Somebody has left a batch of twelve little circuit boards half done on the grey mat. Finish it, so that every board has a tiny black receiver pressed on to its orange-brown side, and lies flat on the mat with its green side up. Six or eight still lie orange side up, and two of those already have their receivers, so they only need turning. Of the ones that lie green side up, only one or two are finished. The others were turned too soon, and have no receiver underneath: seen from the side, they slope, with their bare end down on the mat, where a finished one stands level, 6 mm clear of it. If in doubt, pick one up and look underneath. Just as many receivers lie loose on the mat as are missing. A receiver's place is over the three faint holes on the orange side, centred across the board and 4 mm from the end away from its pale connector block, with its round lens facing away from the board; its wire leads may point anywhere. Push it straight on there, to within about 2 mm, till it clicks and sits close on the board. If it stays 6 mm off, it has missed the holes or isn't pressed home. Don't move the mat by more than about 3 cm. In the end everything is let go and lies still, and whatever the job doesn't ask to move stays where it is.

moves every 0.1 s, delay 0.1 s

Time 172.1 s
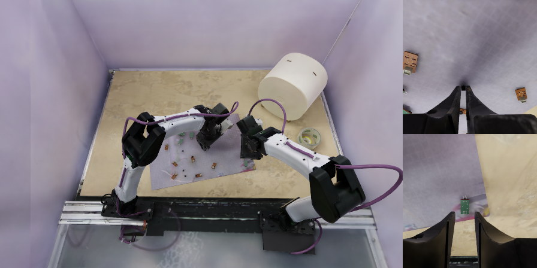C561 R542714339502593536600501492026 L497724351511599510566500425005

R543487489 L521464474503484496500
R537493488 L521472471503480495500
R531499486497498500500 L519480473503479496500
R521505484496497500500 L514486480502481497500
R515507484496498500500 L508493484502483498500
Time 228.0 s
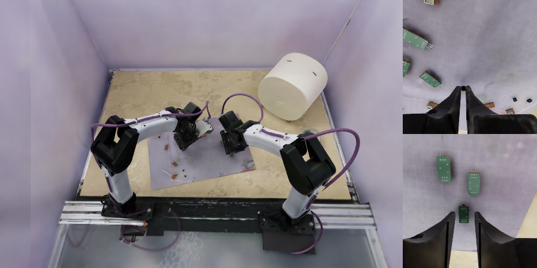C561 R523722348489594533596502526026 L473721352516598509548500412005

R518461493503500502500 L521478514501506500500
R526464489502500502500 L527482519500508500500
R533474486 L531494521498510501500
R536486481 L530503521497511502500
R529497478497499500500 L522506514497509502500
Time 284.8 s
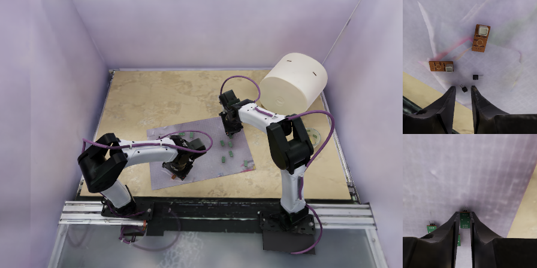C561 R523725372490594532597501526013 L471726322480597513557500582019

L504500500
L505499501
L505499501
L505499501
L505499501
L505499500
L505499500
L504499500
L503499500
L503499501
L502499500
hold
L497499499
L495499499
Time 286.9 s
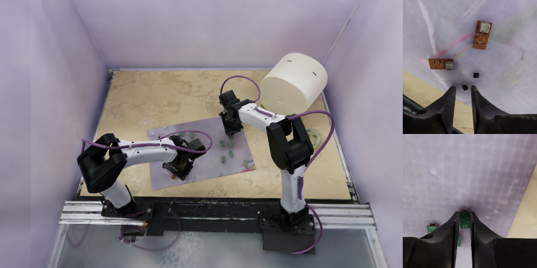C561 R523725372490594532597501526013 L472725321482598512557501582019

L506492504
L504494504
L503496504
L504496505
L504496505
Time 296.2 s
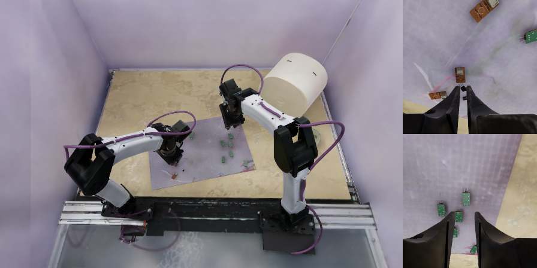C561 R523711372491594532596500526026 L463721335486597520570495571007

L497509495496500503494
L497511495495500504494
L497513495495500504494
L496514494495500504494
L497511495496500503494
L497510495496500503494
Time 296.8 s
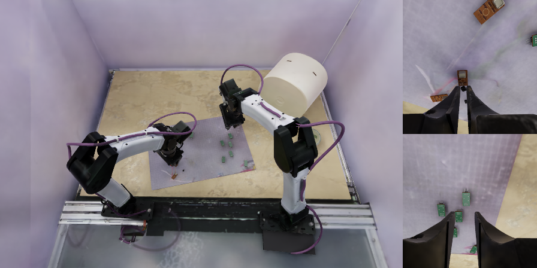C561 R523711372491594532596500526026 L462723335485597518570498571007

L496511494496500503494
L495512493495500504494
L495512493495500504494
L494513492495500504494
L494513492495500504494
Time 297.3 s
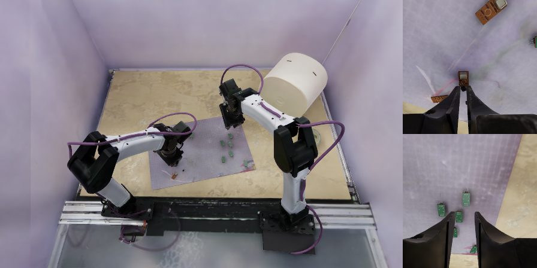C561 R523710372491594532596500526026 L462724335484597517570499571007

L494513491495500504494
L493513491495500504494
L493513491495500504494
L493513491495500505494
L493513491495500505494
L493512491495500505494
L493511492495500504494
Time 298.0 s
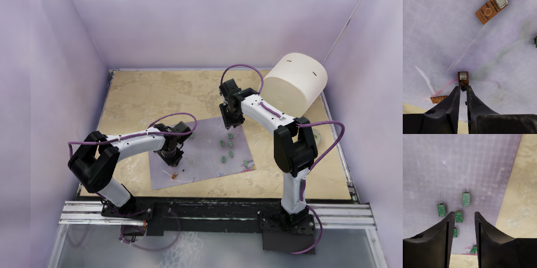C561 R523710372491594532596501526026 L462725334484597516570500571007

L494507494496500504494
L494507494496500504494
L495505495497500503514
L496503496498500502500
L499496499501500499500
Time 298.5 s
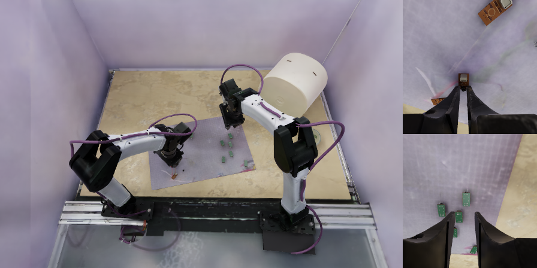C561 R523710372491594532596501526026 L461725334483597515570501571018

L503489503504500496491
L505487505505500495490
L506485507505500495493
L505490505504500496500
L504494504
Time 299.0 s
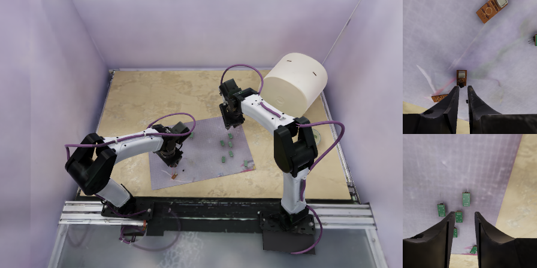C561 R523710372491594532596501526026 L462723334486597518570497571010

L503495503
L503495503
L501495504502500499516
L500495505503500500516
L496496508504500503511
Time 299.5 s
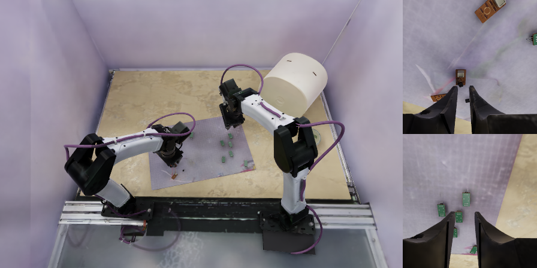C561 R523710372491594532596501526026 L462723334486597519570496571025

L493497510506500505500
L493498510506500505500
L492499510505500506500
L492501509504500506500
L493503507503500506500
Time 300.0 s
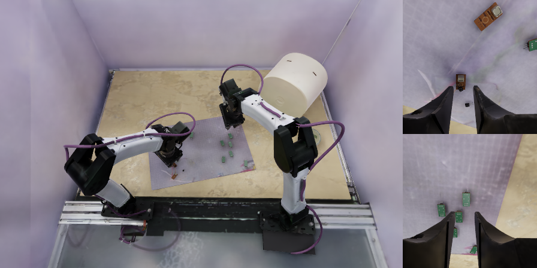C561 R523711372491594532596501526026 L460723336482596523570496571025

L494505504501500505500
L495507503500500505500
L496508501499500505500
L496507502499500504500
L497505502500500503500
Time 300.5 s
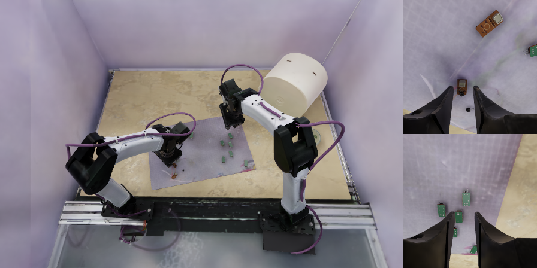C561 R523711372491594532596500526026 L459724337479595523570498571025

L498503502
L497503502
L497503502
L498503502
L498503501
hold
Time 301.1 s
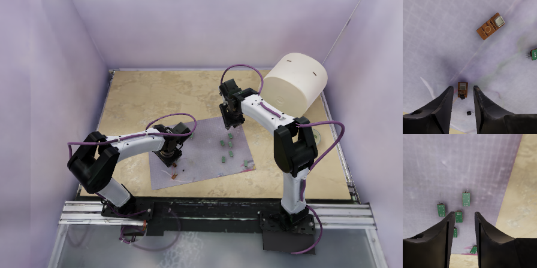C561 R523711372491594532596500526026 L458725337478595523570499571025

hold
hold
hold
hold
R500500500500500500529 L500500500499500500474
R500500499500500500529 L500500500499500500474
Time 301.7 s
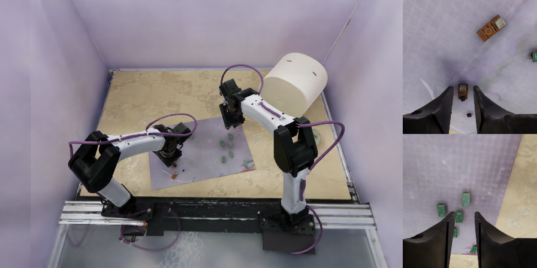C561 R523711372491594532596500526034 L458725337477595523570499571016

R500500500500500500520 L500500500499500500484
L501499500500500500493
L501499500500500500493
L501499500500500500493
hold
R499498500
hold
R499497500500500503500
R499496499500500504500 L501498500
R498494497500501508500 L501495500
R496492495500501511500 L501491500
R495486493500501515500 L502486501501501498493
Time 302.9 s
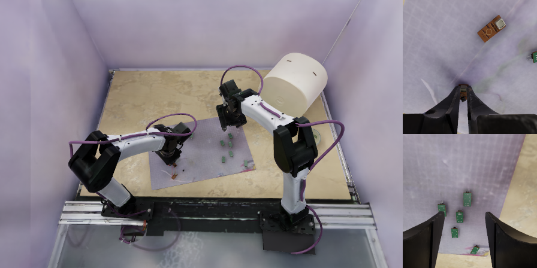C561 R522713371489595530596503527054 L458724337477595523570500571007

R495478495502502519500 L503481501502502496493
R493472497503503523500 L506476502503504493493
R491470496503503525500 L510470504505506489493
R489472496502503526500 L515468507507508484493
R487474495502502527500 L518470508508510481493
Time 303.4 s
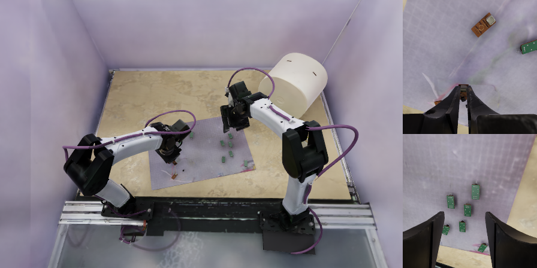C561 R522709368471591530595523523054 L460718338483595527573494568007

R487474494502502527500 L521473510509512477493
R487473494502501528500 L524477510510514475493
R486471495502501528500 L526481510511515474493
R486470495503501528500 L528482510512516473493
R485470495503501528500 L531480512513517472493
